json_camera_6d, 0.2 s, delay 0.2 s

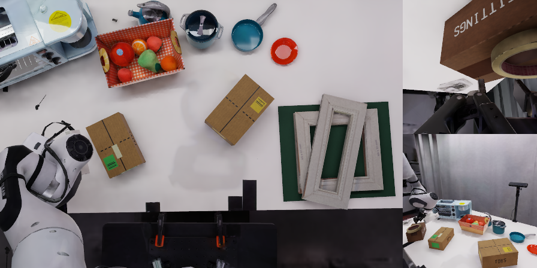R -524 111 1008, -70 23 68, 26 96 -5, 40. Camera 1165, 2 -6 -100
{"arm": {"position": [-0.524, 0.111, 1.008], "rotation": [0.669, -0.142, 0.730, 0.263, 0.963, -0.053], "gripper": 0.040}}

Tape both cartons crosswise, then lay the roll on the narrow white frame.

{"arm": {"position": [-0.525, 0.112, 1.045], "rotation": [0.672, -0.143, 0.726, 0.263, 0.963, -0.053], "gripper": 0.040}}
